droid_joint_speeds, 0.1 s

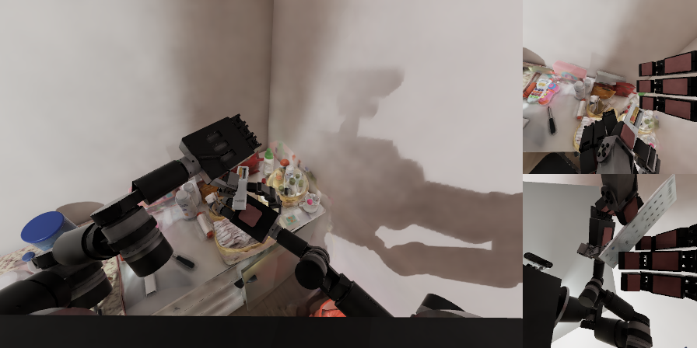R joints 122 -98 -136 -70 -117 -11 -70, 509 61 373, 76 13 64, -19 98 2, 14, tips -24 91 163, -23 132 160, -38 118 105, -36 140 83. L joints 38 93 -22 -112 10 65 -17, 534 82 424, 6 -62 -78, -100 -5 -4, 59, tips -24 -98 158, -19 -159 171, -29 -180 147, -28 -199 119. Torso joints 26. Base. Camera 111 -2 862, 68 -1 -73, 0 -100 1

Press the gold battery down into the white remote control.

[0.00, 0.00, 0.00, 0.00, 0.00, 0.00, 0.00, 0.90, 0.000, 0.000, 0.000, 0.000, 0.000, 0.000, 0.000, 0.000, 0.000, 0.000, 0.000, 0.000, -0.02, 0.05, 0.03, 0.03, -0.07, 0.11, 0.00, 0.52, 0.000, 0.000, 0.000, 0.000, 0.000, 0.000, 0.000, 0.000, 0.000, 0.000, 0.000, 0.000, 0.000, 0.000, 0.000, 0.00]
